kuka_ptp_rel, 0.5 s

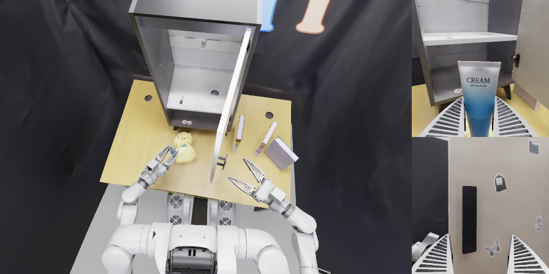R joints -146 -24 43 -143 52 13 55, 273 -166 495, 62 78 5, 78 -62 -1, 94. L joints 117 10 -14 -137 -8 18 -34, 423 157 260, 82 -48 -31, -50 -87 1, 45. Camera 51 -27 1420, 37 0 -93, 4 -100 1

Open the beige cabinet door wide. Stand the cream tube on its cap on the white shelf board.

R: PTP_REL {A1 1.18, A2 -1.28, A3 1.33, A4 3.21, A5 0.60, A6 -1.62, A7 0.06}
R: GRIP(97.6)
L: PTP_REL {A1 -8.84, A2 1.47, A3 3.87, A4 -5.51, A5 0.55, A6 14.15, A7 3.05}
L: GRIP(37.9)
